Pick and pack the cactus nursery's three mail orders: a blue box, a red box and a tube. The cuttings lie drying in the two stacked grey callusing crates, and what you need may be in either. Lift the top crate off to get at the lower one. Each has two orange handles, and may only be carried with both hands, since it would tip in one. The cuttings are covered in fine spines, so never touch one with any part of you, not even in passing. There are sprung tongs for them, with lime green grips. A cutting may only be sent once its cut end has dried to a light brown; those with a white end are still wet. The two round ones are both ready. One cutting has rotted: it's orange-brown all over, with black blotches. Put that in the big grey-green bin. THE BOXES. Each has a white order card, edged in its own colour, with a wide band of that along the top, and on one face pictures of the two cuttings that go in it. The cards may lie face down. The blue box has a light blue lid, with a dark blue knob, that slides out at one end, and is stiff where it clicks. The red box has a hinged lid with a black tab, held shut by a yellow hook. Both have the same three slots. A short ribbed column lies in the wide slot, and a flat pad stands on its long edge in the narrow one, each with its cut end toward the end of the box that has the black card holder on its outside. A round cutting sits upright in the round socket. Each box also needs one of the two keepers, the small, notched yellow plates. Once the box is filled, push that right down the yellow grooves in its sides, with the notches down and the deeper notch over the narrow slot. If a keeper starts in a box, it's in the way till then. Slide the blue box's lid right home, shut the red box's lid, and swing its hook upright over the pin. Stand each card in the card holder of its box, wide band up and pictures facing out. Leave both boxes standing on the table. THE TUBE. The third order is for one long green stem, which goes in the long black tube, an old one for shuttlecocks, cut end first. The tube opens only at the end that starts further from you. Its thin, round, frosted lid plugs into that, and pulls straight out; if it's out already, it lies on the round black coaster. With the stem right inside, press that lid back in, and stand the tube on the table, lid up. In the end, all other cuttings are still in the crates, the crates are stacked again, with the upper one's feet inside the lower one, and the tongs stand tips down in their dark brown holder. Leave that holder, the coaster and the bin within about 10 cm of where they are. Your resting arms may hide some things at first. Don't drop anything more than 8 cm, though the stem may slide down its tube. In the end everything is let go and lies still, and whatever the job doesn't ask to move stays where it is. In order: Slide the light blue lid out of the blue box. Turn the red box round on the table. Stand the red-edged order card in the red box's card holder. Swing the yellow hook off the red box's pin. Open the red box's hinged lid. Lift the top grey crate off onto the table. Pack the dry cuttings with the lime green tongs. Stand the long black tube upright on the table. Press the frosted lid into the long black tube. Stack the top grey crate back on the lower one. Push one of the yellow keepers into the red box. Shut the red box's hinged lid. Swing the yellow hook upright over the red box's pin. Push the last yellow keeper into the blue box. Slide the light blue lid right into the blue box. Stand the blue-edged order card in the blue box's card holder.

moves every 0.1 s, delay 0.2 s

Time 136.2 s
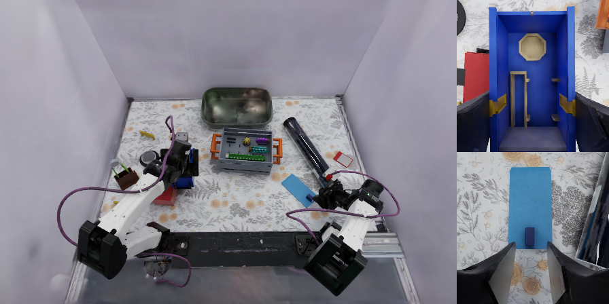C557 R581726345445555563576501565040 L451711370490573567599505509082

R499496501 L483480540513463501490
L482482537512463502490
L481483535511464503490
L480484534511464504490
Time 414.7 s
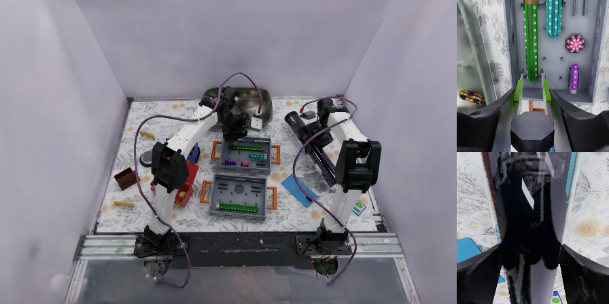C557 R587728399489597522593502538066 L507705402554583512489522403038

L508495505506498498500
L508492505506498497500
L507492503505498498500
L507492502505498498500
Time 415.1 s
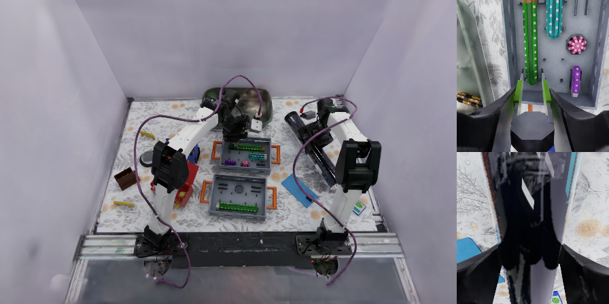C557 R587728399489597522593502538066 L507708403554583513489522403038

L506491502505498498500
L506491502505498498500
L506491502505498498500
L504488502504499498500
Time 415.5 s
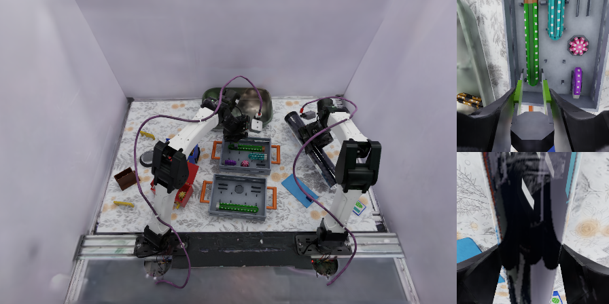C557 R587728399489597522593502538066 L508709403554583513489522403038

L502488502504499498500
L500491502
L499496502
hold
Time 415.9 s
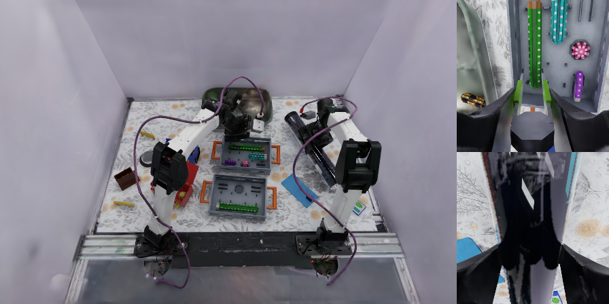C557 R587728399489597522593502538066 L509706403555581517491527404038

L499505500
L499504500
L499504500
L499504500
L500504499
L500504499
L500504499
L499504499
L499504499
L500504499
L500504499
L500504500
L500503500
L500506500
L500509500
L500511501
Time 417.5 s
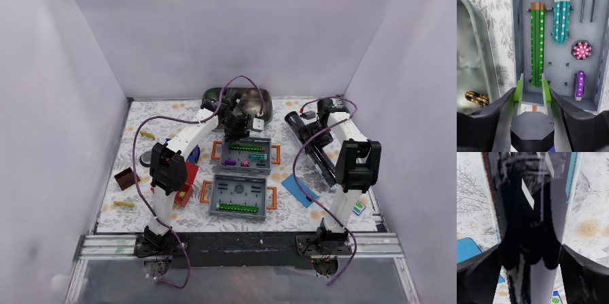C557 R587728399489597522593502538066 L509705403555581518491527404038

L500512501
L502510503
L503508504
L503507505
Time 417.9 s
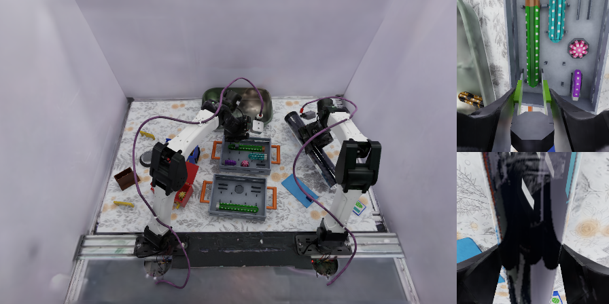C557 R587728399489597522593502538066 L508708402554583516491524403038

L503506505
L503506505
L503507504
L503505505502501498500
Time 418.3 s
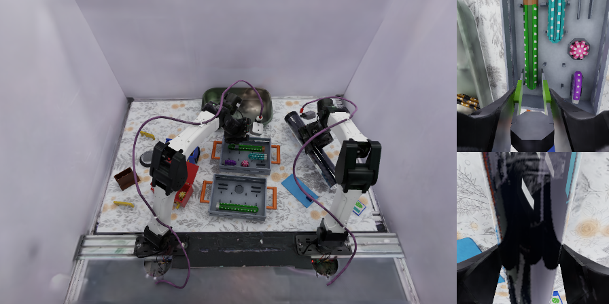C557 R587728399489597522593502538066 L508712402554583515491524403038

L503504505503501498500
L503505505503501498500
L503508503
L503506503
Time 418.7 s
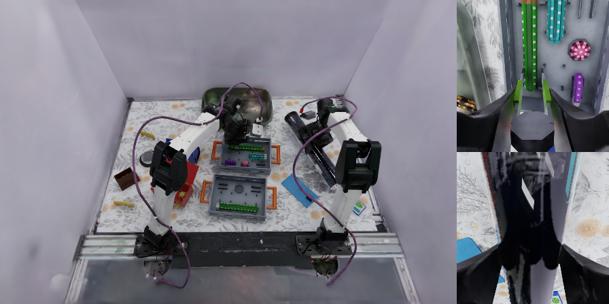C557 R587728399489597522593502538066 L509714402554583516491524403038

L502503503
L503498503502501498500
L503498503
L503497503
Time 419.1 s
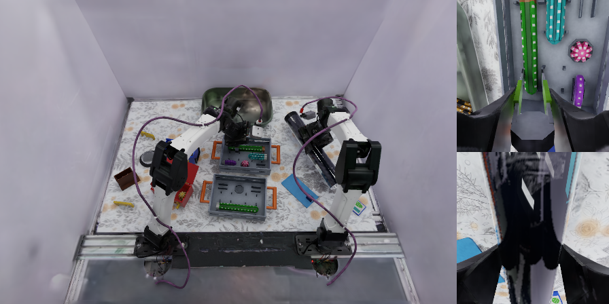C557 R587728399489597522593502538066 L509716402554583515490524403038

L503497503
L503497502
L502498502
L502498501
hold
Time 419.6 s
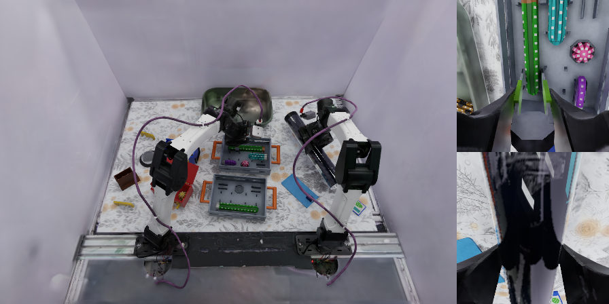C557 R587728399489597522593502538066 L509716403554582516490526404038

hold
hold
hold
hold
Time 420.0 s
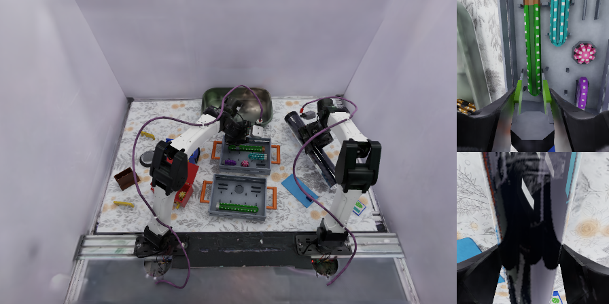C557 R587728399489597522593502538066 L509716403555582516490526404038

hold
L499500499500500500490
hold
L499500499500500501489
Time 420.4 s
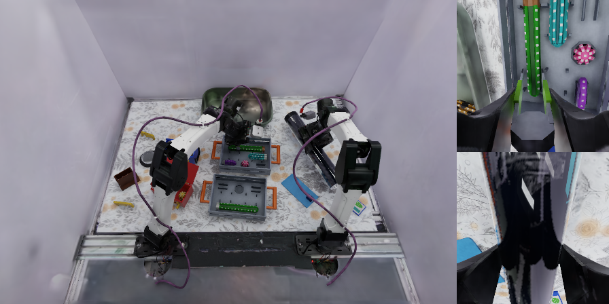C557 R587728399489597522593502538066 L509716403555582516490526404037

L499500500500500501492
L499499500500500501492
L499499500500500501492
L499489500
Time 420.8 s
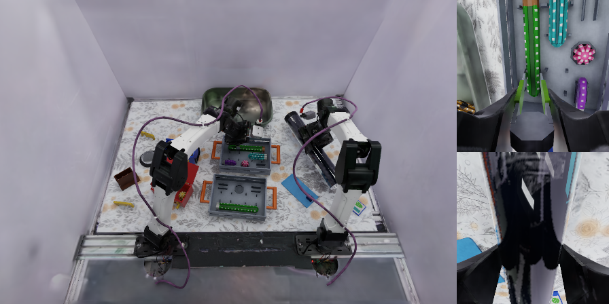C557 R587728399489597522593502538066 L509716403555582516490526404034

L499479500
L499465500
L500455501
L498453497503501502490
L494459491504503505490
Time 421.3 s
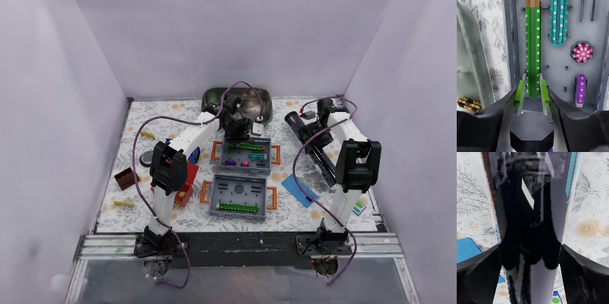C557 R587728399489597522593502538066 L510706403556581517490528404033

L492478488502502507490
L488479484506504509490
L489475481512506510490
L487467477517508511490
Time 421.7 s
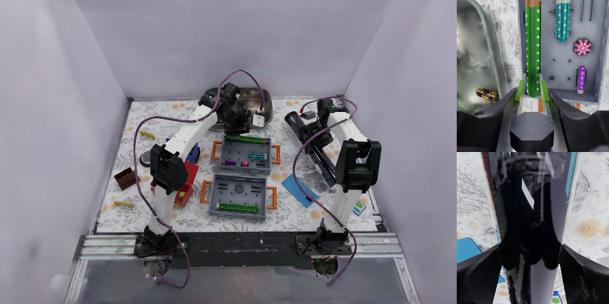C557 R587728399489597522593502538066 L508698402554582518487530405033

L485458474521509511490
L483454476523508510490
L482457479523508510490
L483463481523507510490
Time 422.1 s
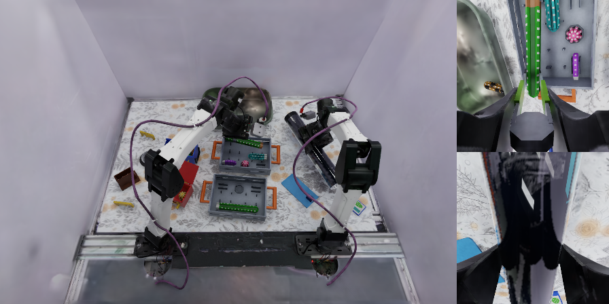C557 R587728399489597522593502538066 L506690393549584524474540412033

L484465483523507510490
R492485497503495503490 L485464484524507510490
R483470494506490505490 L485461484525507509490
R475457492510485507490 L485458485526506509490
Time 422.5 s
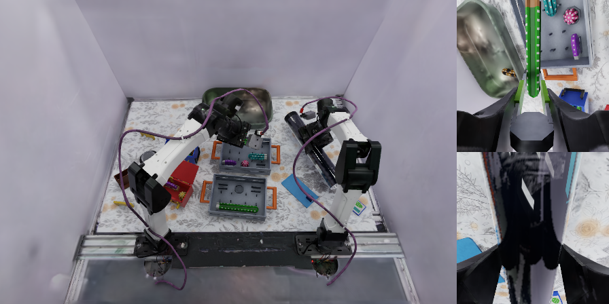C557 R587728399489597522593502538066 L502682384544583534462551423033

R469444489513481509490 L484458484526505508490
R467441488515479510490 L485457484527505508490
R468444487514478510490 L484458484527504508490
R468449488513478510490 L484457484527504507490
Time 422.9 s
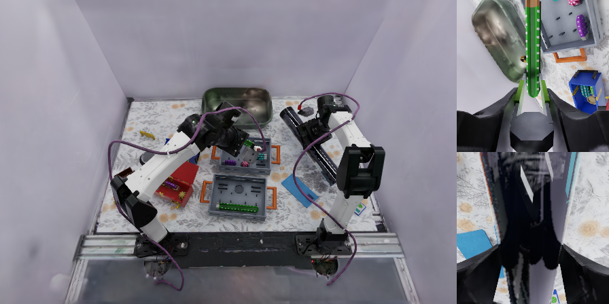C557 R581715397481593530587502549066 L499672376542578546450562439033

R468450488513478510490 L483456484527503507490
R467451490514477510490 L483455484527502506490
R467449492516477509490 L482454483527501506490
R467453492518477509490 L482454483527500506490
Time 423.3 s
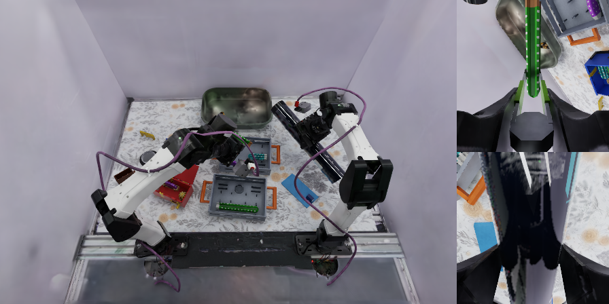C557 R573704393468588534577504563066 L495662367542570557441569458033

R467458492518478509490 L481454482527499505490
R474468495514483508490 L484464491522497504490
R475476495514483508490 L484464490521496503490
R475484496514483508490 L483462489522495503490
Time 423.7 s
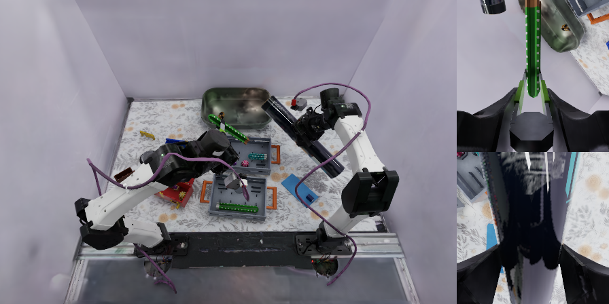C557 R565694391456581539565499576066 L492651357544559568435573478033

R477488497513485507490 L486467490519495502490
R475486498515484507490 L484463486520495502490
R474484500517483507490 L480461486520493501490
R476486501516484507490 L480464487519492502490
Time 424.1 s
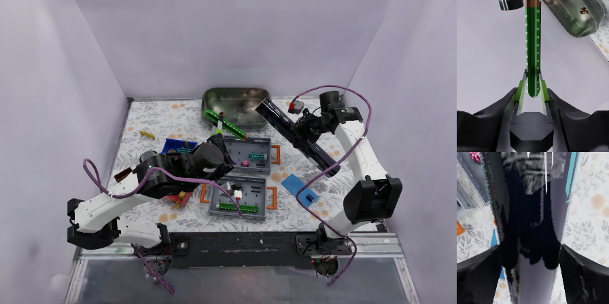C557 R561693388448577538557497582066 L490644351545550574433574491033

R474486499518483508490 L483471493515493501490
R472485499519481509490 L483477502511491500490
R476485501517484508490 L485482506508491498490
R475483501517484508490 L488484506506492498490
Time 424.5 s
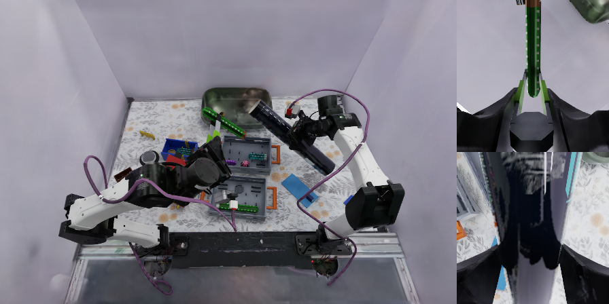C557 R556693386441571538547492588066 L488639347545542579431573501033

R476484503517485507490 L490486505505493498490
R476486500517485507490 L491486504505494498490
R481485501515487506490 L492487504504495497490
R483484502514488506490 L494490503503496498490
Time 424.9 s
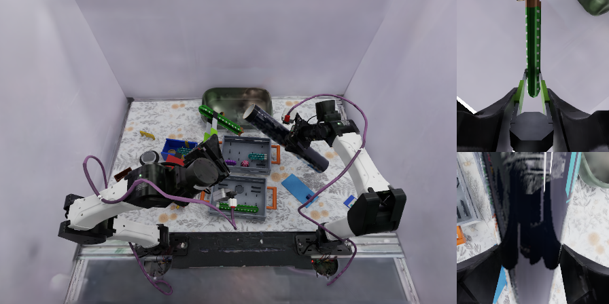C557 R551693384434565537537486592066 L487637347542540582431572500033

R484484503514489506490 L497494502502497498490
R483486501513489506490 L500497501
R482487499513489506490
R482485499513489506490 L503501500
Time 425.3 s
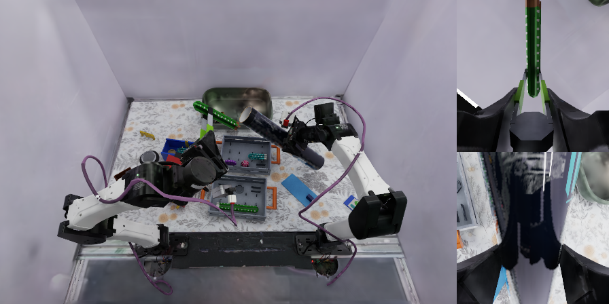C557 R548693384430561537532481593066 L485635348539536584432573500033

R485485500512490506490 L503501500
R488485501511492505490 L503501500
R490485502509493504490 L503501500
R492486502508494504490 L503502500
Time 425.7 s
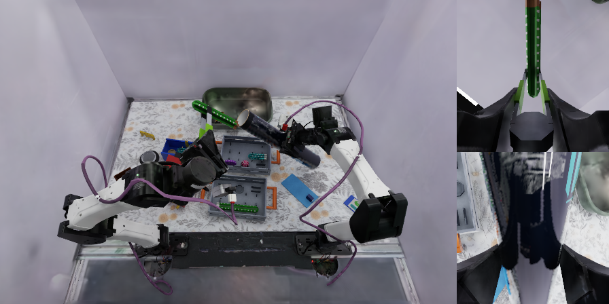C557 R545693383426558536527477593066 L485634348539536585432574500033

R492487502507494504490 L503502499
R492487502507495504490 L502502499
R494488502506496503490 L501502499
R496491501505497502490
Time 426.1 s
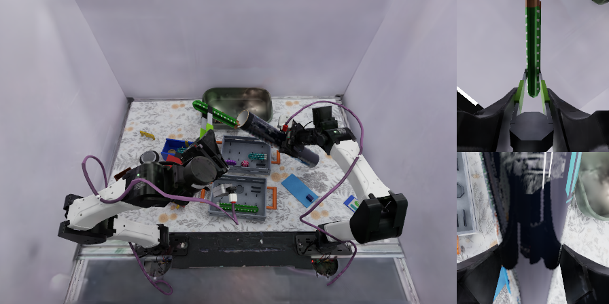C557 R544692383425555535525475593066 L485634348539536585433574500033

R498495501503498501490
R499498500
hold
hold
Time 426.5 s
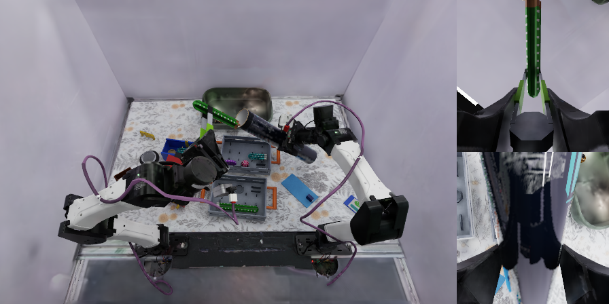C557 R543689384422552536523470593066 L485634348539536585433574500033

hold
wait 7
L501498510500501502490
L502495519500501503490
L503492527500502504490
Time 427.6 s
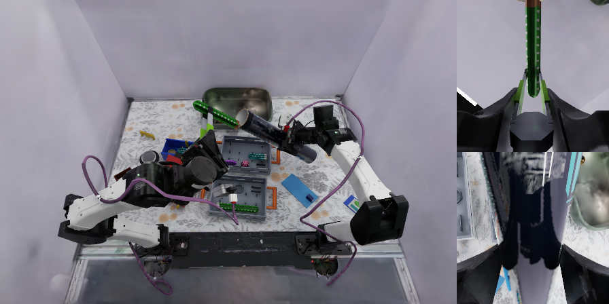C557 R543689384422552536523470593066 L485635348540536584433574500033

L506488530501503504490
L509486519502505502490
L513489509503506500490
L517495501503506499490
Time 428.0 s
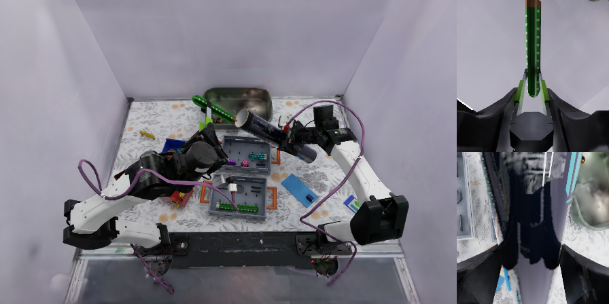C557 R543689384422552536523470593066 L484635357535541584429570496033

L517499501503504499490
L517503501503502499490
L516507502
L513505501
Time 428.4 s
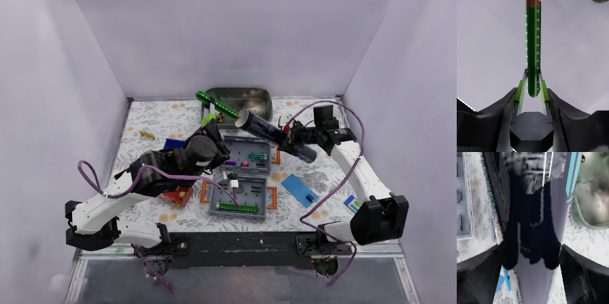C557 R543689384423552536523471593066 L487635358538539584430572498033

L510502502
L509501502
L510503502
L510505502
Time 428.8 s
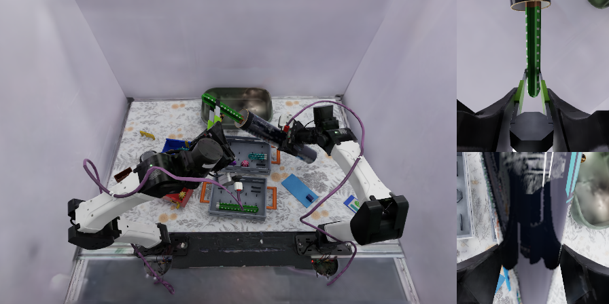C557 R543689384423552536523471593066 L490637358539539583430571499033

L508503502
L505500502
L503497502
L502497501
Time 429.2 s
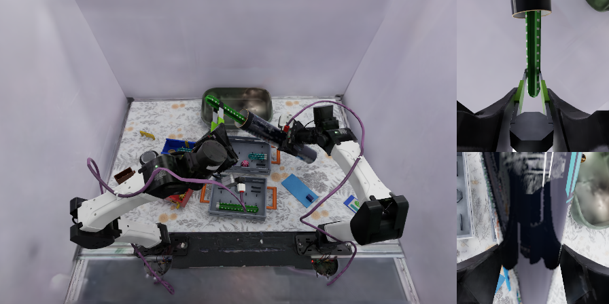C557 R543689384423552536523471593066 L492639358540540583429571500033

L502498501
L502499501
hold
hold
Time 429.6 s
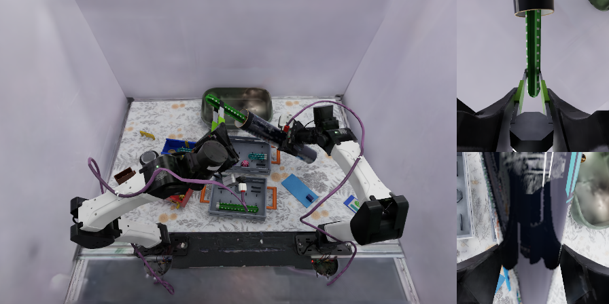C557 R543689384423552536523471593066 L493639358539538584430572500033

hold
hold
hold
hold
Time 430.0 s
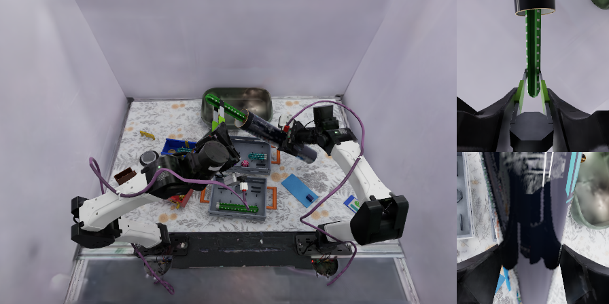C557 R543689384423552536523471593066 L493638358539537584430572500033

L506508500
L513516500
L519523500
L522523500
L521520501
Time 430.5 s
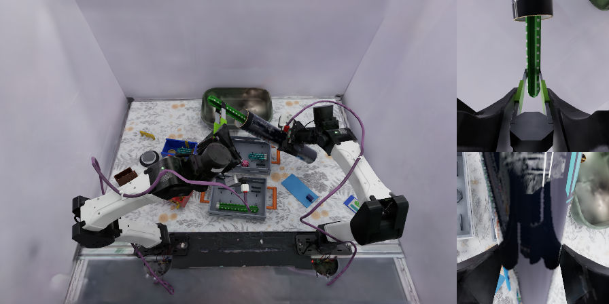C557 R543689384423552536523471593066 L495643358539539584428570501033

L518515501500499497490
L514511502500499496490
L508505501500498495490
L506504501500498495490
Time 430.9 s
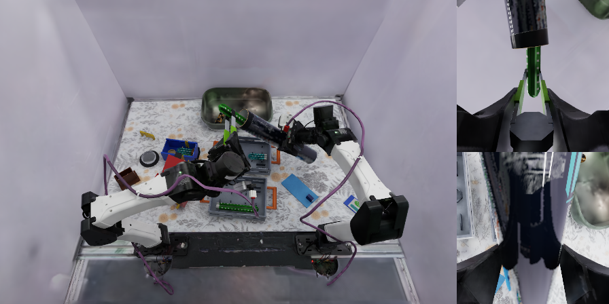C557 R543689384423552536523471593066 L502650358539539583426568502033

L505504501500498495490
L506506501499499496490
L506508501499499497490
L506507500499499497490
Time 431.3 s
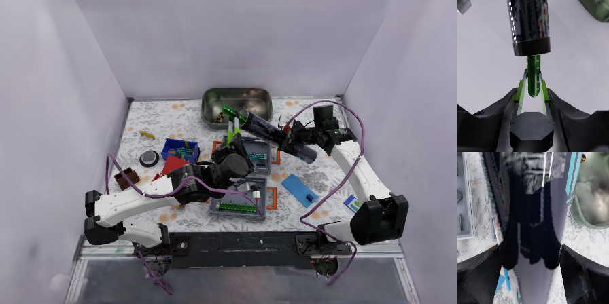C557 R543689384423552536523471593066 L504652358539538584428569502033

L506507500499499497490
L505506500499498497490
L503503501499498497490
L501502501499498497490
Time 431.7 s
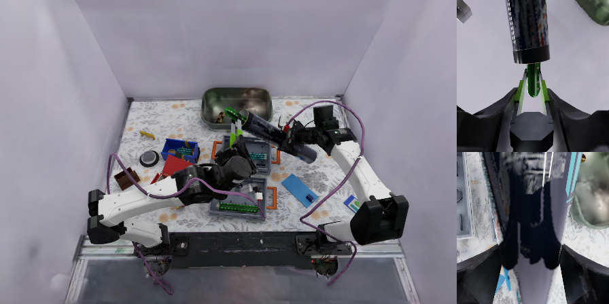C557 R543689384423552536523471593066 L506654358539538584427569503033

L499500500499498497490
L498500500499498497490
L498500500499498497490
L498500500499499497490
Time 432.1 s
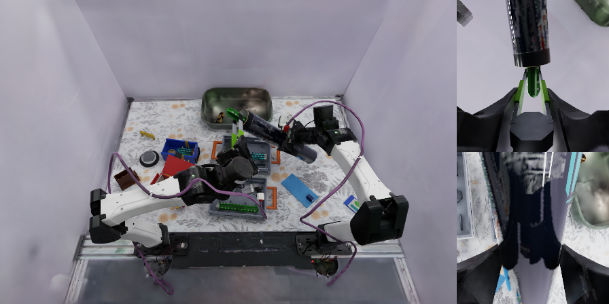C557 R543689384423552536523471593066 L506654358539538584428569502033

hold
L499500500499499498514
L499500500500500499506
hold
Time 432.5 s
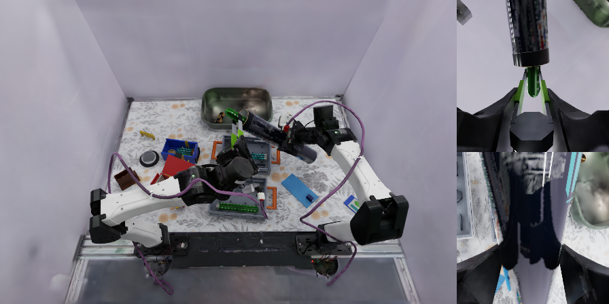C557 R543689384423552536523471593066 L506654358539538584429570501034

L499499500500500500494
hold
hold
hold
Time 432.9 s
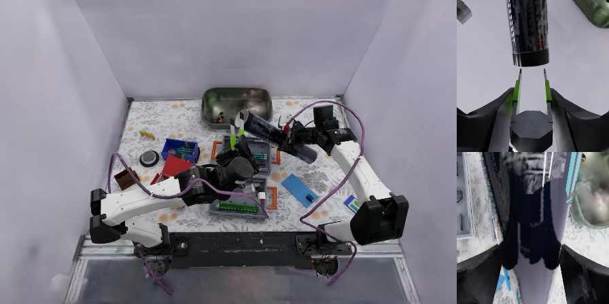C557 R544689384423553536523471593066 L506654358539538584430571501041

hold
hold
hold
hold
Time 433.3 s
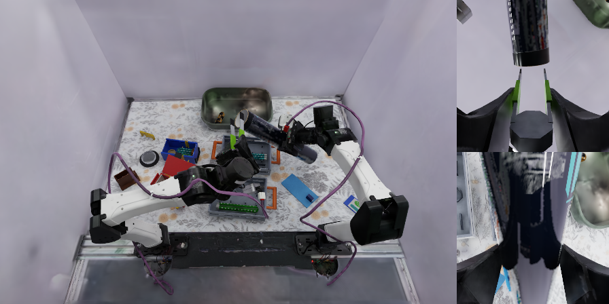C557 R544689384423553536523471593066 L506654358539538584430571501041

hold
hold
L500499491
L500498481
L496494473
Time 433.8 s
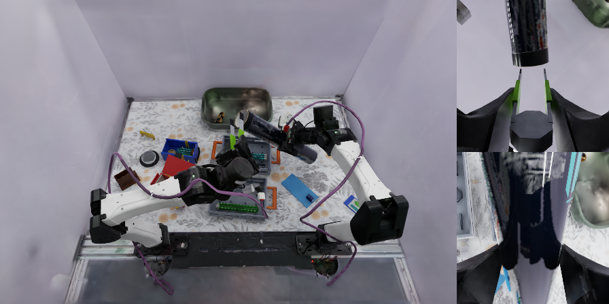C557 R544689384423553536523471593066 L506655358538538584429570501041

L492490471
L488487479500498498500
L477477484501497497500
L469471485501497498500
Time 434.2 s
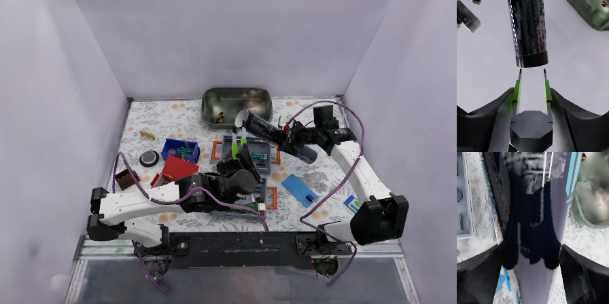C557 R544689384423553536523471593066 L507655349541539583428569503041

L473476489501497498500
L480483494
L489494499
L497501501
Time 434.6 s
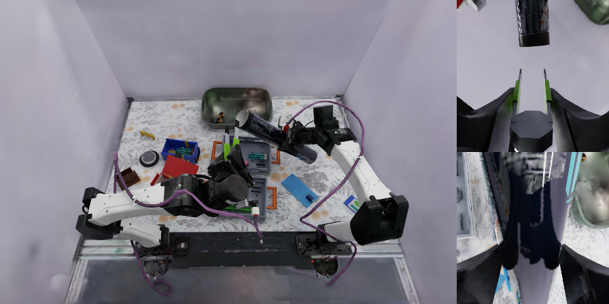C557 R544689383423553536523471593066 L500647345541537583431572502041

hold
hold
hold
hold
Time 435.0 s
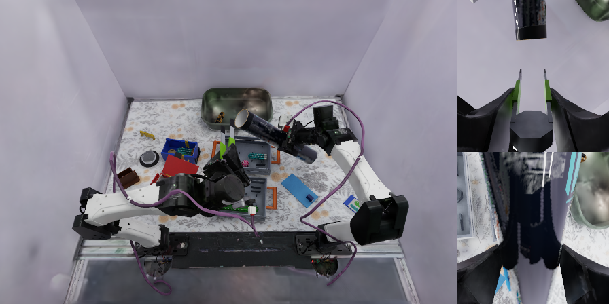C557 R543689384423552536523471593066 L499647345540538584430571501041

L502500500
hold
hold
hold
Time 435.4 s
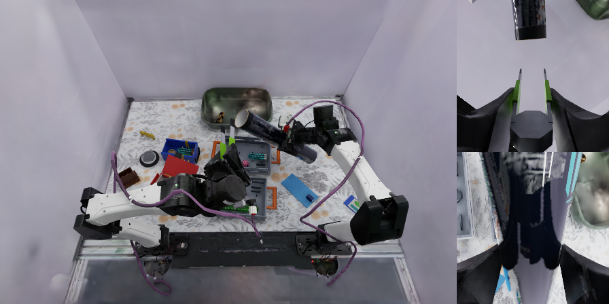C557 R543689384423552536523471593066 L499647346539538584429571501041

hold
L492490501497496497500
L484481503495492493500
L474483505492487488500
L465493507491484486500
L460506508489481487500
